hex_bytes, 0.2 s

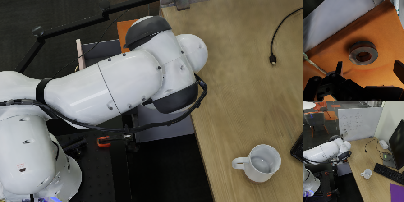R -17 1274 784, 19 89 41, -90 0 43, 87. Camera 1121, 0 88 47, 100 0 0

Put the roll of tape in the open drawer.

80C8178947F57FE7FE004
